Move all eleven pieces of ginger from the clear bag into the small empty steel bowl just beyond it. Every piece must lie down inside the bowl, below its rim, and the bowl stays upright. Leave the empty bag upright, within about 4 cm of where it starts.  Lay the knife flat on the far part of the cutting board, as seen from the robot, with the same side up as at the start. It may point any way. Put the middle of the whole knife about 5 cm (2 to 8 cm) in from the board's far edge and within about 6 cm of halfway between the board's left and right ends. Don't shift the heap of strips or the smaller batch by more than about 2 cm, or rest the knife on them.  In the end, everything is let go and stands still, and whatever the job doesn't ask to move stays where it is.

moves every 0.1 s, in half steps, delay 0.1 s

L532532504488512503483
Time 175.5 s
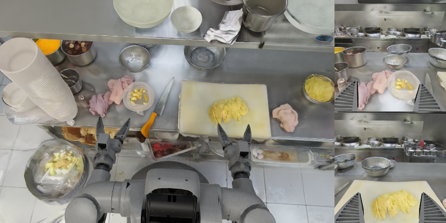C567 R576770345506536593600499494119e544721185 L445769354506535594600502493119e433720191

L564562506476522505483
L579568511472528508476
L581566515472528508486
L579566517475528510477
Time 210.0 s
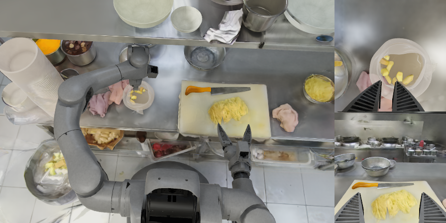C567 R576770345506536593600499494119e544721185 L462801406485599508508510401026e428683343

L497522484496492500500e508504502
L498504500
L498494506
L498496506
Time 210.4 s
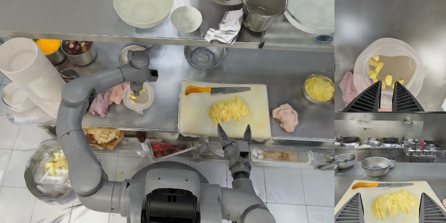C567 R576770345506536593600499494119e544721185 L462806402486599504515506401026e429686343

L498498504
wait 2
L500508502
L504518502
L506526500
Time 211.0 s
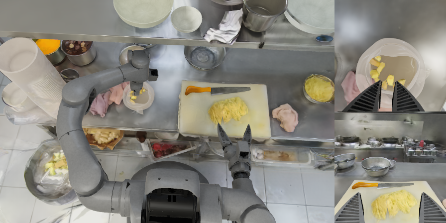C567 R576770345506536593600499494119e544721185 L462806402486599505515507401026e429686344

L508526500e518500505
L504530500e516500503
L500528506
L496534500
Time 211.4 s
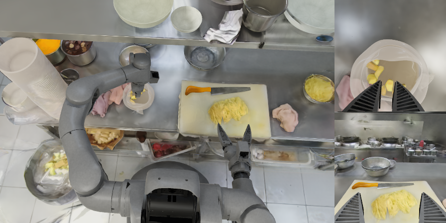C567 R576770345506536593600499494119e544721185 L463811403485599505515507401026e432688344

L496540494
L498534496
L500528498
L500520498
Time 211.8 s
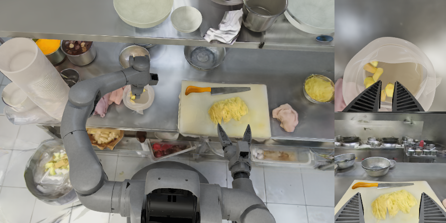C567 R576770345506536593600499494119e544721185 L462817403485599504515507401026e433691344

L498514498
L494506498
L490502499e496490500
L488502499e494488500
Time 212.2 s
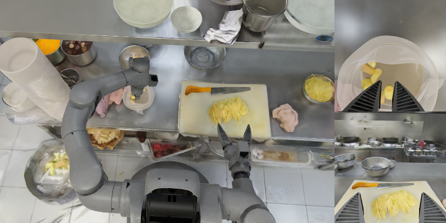C567 R576770345506536593600499494119e544721185 L461820403485599504515506401026e433692344

L492496500
hold
hold
L502502498500500500495
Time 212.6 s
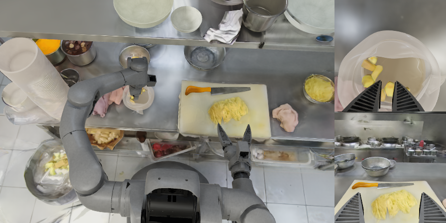C567 R576770345506536593600499494119e544721185 L460819403485599505515507401026e432691344

L502502498500500500495
L502502496500500500494
L500502496500500500494
L500500498500500500494
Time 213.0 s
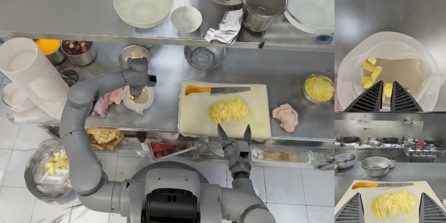C567 R576770345506536593600499494119e544721185 L460820403486599505514507401018e432691344

L500500500500500500494
L500500500500500500495
L500500500500500500495
L500500500500500500507
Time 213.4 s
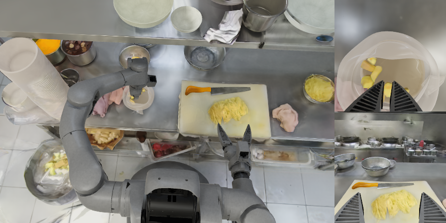C567 R576770345506536593600499494119e544721185 L460820403486599505514507401016e432691344

hold
hold
hold
L506460500506500500500
L510420497510500499500
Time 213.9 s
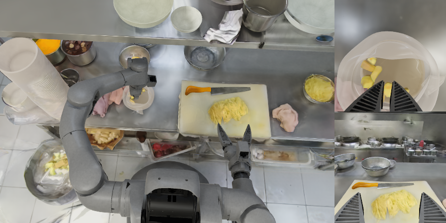C567 R576770345506536593600499494119e544721185 L460819402485599505514507401016e431690344

L510388507514500499500
L507378514518498497500
L494410559529492490500
L476450598539488484500
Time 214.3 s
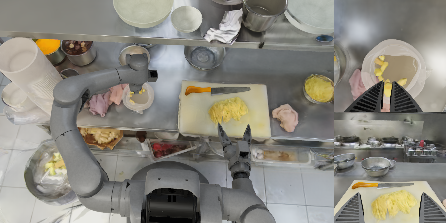C567 R576770345506536593600499494119e544721185 L463798405488598517516518403016e423682341

L463492609539484480500
L461512609537484480500
L460524605535484480500
L462526603535484480500
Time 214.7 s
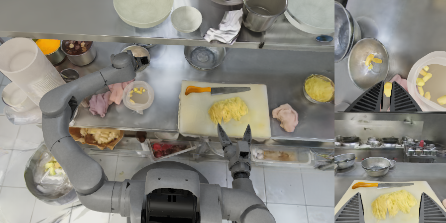C567 R576770345506536593600499494119e544721185 L458792430499589545530543415016e411690335

L471550590525488484500
L481570579515492489500
L496580570506498494500
L504582564
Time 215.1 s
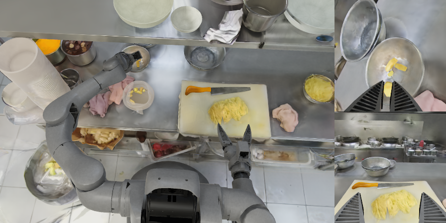C567 R576770345506536593600499494119e544721185 L453800449503581559541553426016e410701333

L509568548
L512550535
L507528520
L507514510
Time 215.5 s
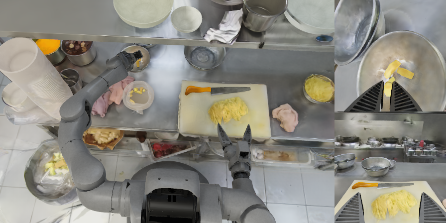C567 R576770345506536593600499494119e544721185 L453812458504581559542552426016e420706338

L502504504500500500514
L502502502500500500512
L500502502500500500507
hold
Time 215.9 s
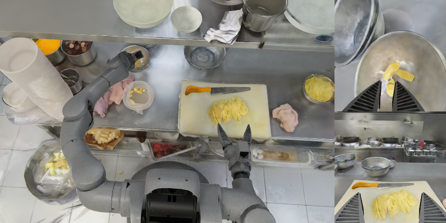C567 R576770345506536593600499494119e544721185 L453814459504581559542552426027e422707339

hold
hold
hold
hold
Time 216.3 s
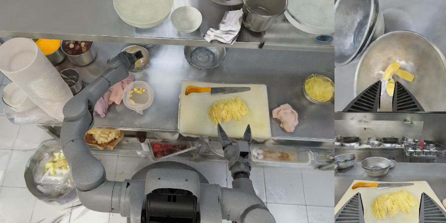C567 R576770345506536593600499494119e544721185 L454814459504581559542552426027e421706338

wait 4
L498458468
L496416438500502502500
L491416412493516512500
L492432404485528521500
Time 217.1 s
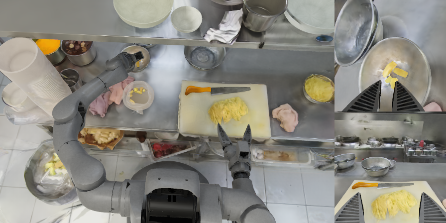C567 R576770345506536593600499494119e544721185 L455805450504582557538552423027e414703335

L499452416482538525506
L504464432480542529506
L510472437480546529500
L518470441482546527500e506454506
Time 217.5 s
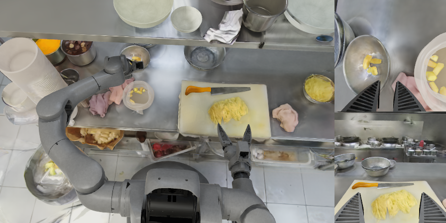C567 R576770345506536593600499494119e544721185 L454801430501591542506542409031e408690334

L518476437482546527495e508462505
L516488427478546527495
L520486429478546527494
L520482433480548529500
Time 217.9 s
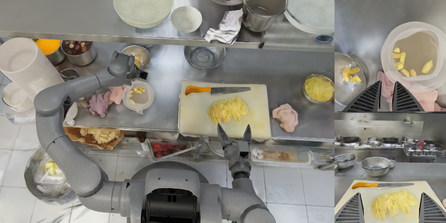C567 R576770345506536593600499494119e544721185 L456799415494596527469524408026e411682335

L520496435474546528500
L518506437467542524500e568462528
L513528449459532519500e596482536
L518534461453526517500
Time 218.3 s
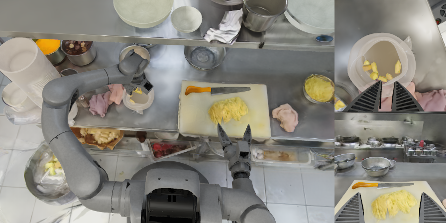C567 R576770345506536593600499494119e544721185 L458801400481598509440496420024e421677340

L513524481471514510500
L513512491490506503500
L504504496
L502502494
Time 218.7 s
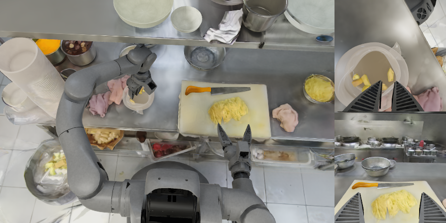C567 R576770345506536593600499494119e544721185 L460805397476597495434479427024e434678344

L502502494
L502502494
hold
hold
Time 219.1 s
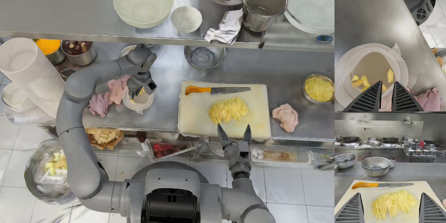C567 R576770345506536593600499494119e544721185 L460805397476597494434479427024e435678344

hold
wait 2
L494522498
L488546497
L484556497
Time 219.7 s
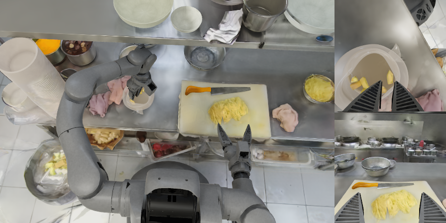C567 R576770345506536593600499494119e544721185 L460808396476597494435479427024e435679344

L484552499e518510505
L488542501e524500505
L498522508
L500512508
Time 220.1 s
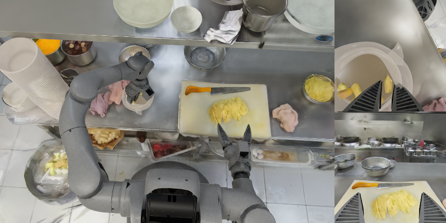C567 R576770345506536593600499494119e544721185 L456818395476597493435479427024e438683345

L498510502
L498508502e518488501
L500504502e524482501
L504494508502502500495
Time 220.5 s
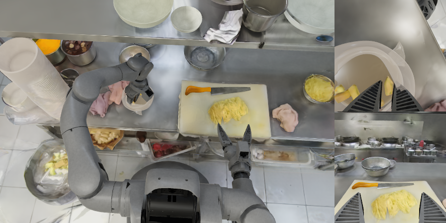C567 R576770345506536593600499494119e544721185 L456820395476597493435479427024e439683345

L502496508502500500495
L502498504502500498494
L502500504502500498494
L500498502500500500494
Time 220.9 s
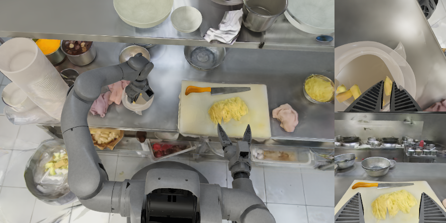C567 R576770345506536593600499494119e544721185 L456820395476597494435479427016e441681345

L500498502500500500495
L500500502500500500495
L500500500500500500495
L500500500500500500507
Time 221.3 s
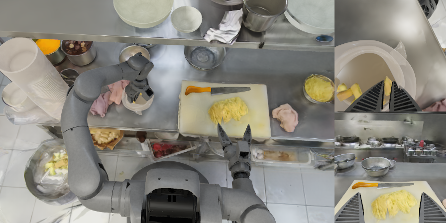C567 R576770345506536593600499494119e544721185 L456819395476597494435479427014e441681345

hold
hold
hold
L510462503518500499500
L518422507536500498500
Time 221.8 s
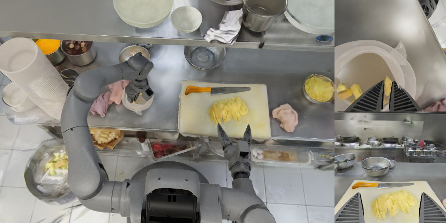C567 R576770345506536593600499494119e544721185 L457819395476597496435481427014e440679345

L515386519534500498500
L512372527526500496500
L502410572529504490500
L497450610537506486500
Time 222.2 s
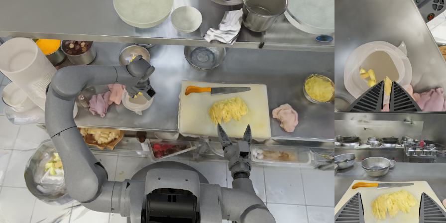C567 R576770345506536593600499494119e544721185 L461800399479597516434498425014e430664340

L488482623537506484500
L488494623535506482500
L483502621535506482500
L483506619535506482500
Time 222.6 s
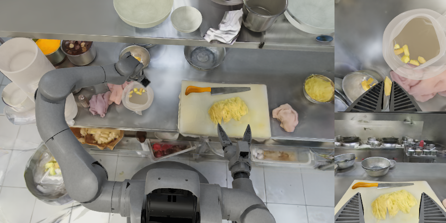C567 R576770345506536593600499494119e544721185 L460795424493590542431526432014e422665338

L485522609529504486500
L484536603523504489500e497572514
L493564581510502493500e523580523
L489592557
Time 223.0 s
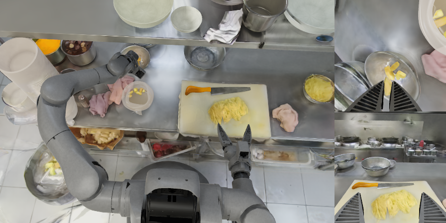C567 R576770345506536593600499494119e544721185 L459797448504580560433546442014e421675339

L500582538
L506564526
L505538514
L504520504
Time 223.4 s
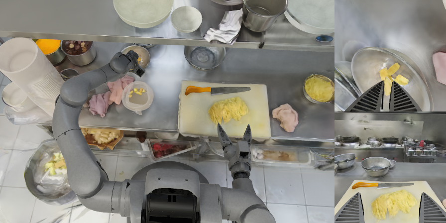C567 R576770345506536593600499494119e544721185 L458810456504581559433546441014e429687343

L502508502498500500514
L500504500500500500512
L500502498500500500508
hold
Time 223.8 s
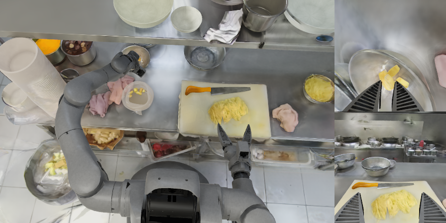C567 R576770345506536593600499494119e544721185 L459812457504581559433546442025e431688344

hold
hold
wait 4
L498460468
L496418436498502502500
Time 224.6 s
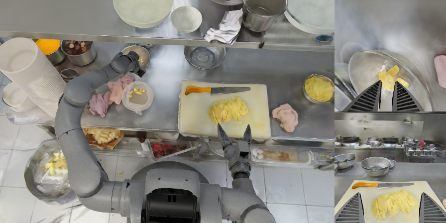C567 R576770345506536593600499494119e544721185 L459811455504581558433545441025e429686343

L501408416491518511500
L504426406481530519500
L514454401475538524508
L516468407474542526508e493454486
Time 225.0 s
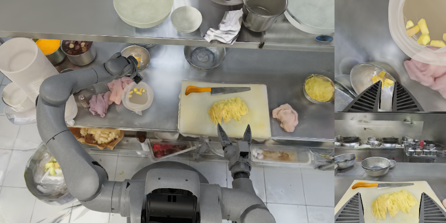C567 R576770345506536593600499494119e544721185 L458800435502588548421531447027e419672338

L516484403470544528505e506470494
L514498397470544528500
L513526415477534521495
L512552433485524515495
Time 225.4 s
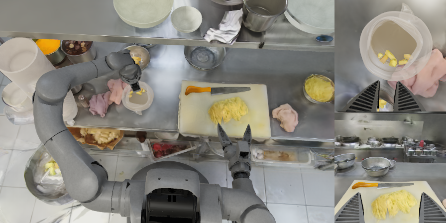C567 R576770345506536593600499494119e544721185 L460799415496596529406506468032e420666337

L510540459492514506500
L507516482498506502500
L504500498
hold
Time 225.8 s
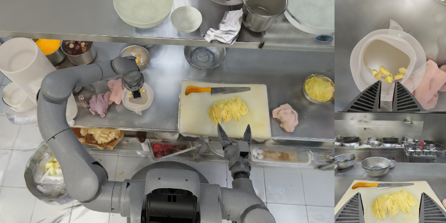C567 R576770345506536593600499494119e544721185 L461805408494597525403500475027e423667339

hold
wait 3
L498512508494500498500
L497524516488500497500
L501540510482500495500
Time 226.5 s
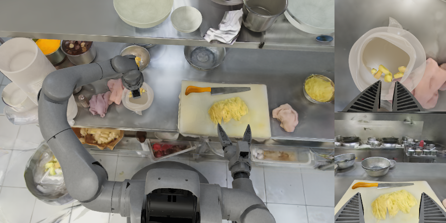C567 R576770345506536593600499494119e544721185 L460806410494597523403500475027e425669340

L502550504480500495500
L504548500484500497500
L506542498488500497500
L508528496492500497500
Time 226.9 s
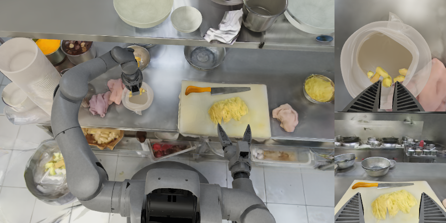C567 R576770345506536593600499494119e544721185 L460814412496599513403499475027e433676344

L506518496
L508508496
L508504496
L508502498500500498495
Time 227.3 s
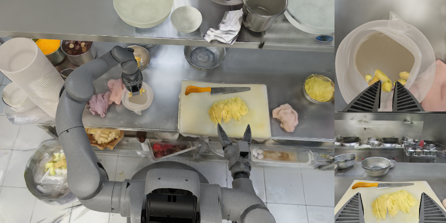C567 R576770345506536593600499494119e544721185 L460817412497599510403499475027e435680345

L508502498500500498495
L506500498500500500495
L502500498500500500495
L502500500500500500495
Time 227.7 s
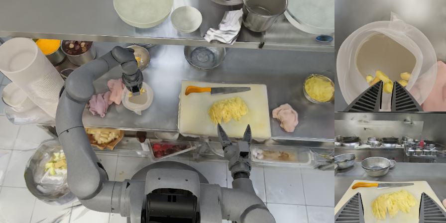C567 R576770345506536593600499494119e544721185 L460817411497599510403500475020e435680345

L502500500500500500495
L500500500500500500495
L500500500500500500495
L500500500500500500509
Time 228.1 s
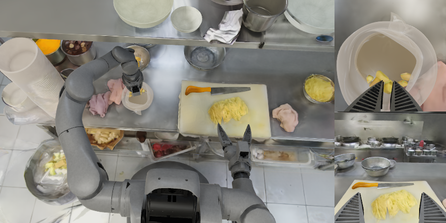C567 R576770345506536593600499494119e544721185 L460817411497599510403500475017e435680345

hold
hold
hold
L502458498512500499500
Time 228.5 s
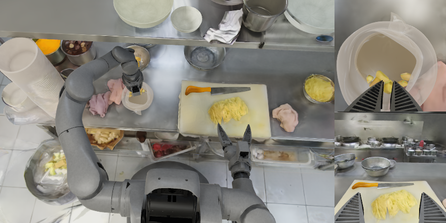C567 R576770345506536593600499494119e544721185 L460817411497599510403500475018e434678344

L502416496524500499500
L497388508542500497500
L493384518552502497500
L486416559548510499500e417476451
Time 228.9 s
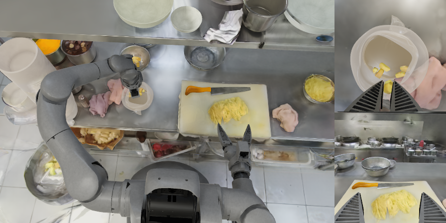C567 R576770345506536593600499494119e544721185 L461806410497597525403503476018e422668339

L476446600538518502500e459508479
L463486613526520506500
L459504613521522509500
L465520610517522509500
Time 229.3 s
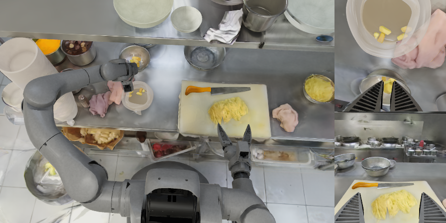C567 R576770345506536593600499494119e544721185 L456793431502585553401508491018e413667334

L468532604515518509500
L481560585506510508500
L494582566498504504500
L503576544e560574530
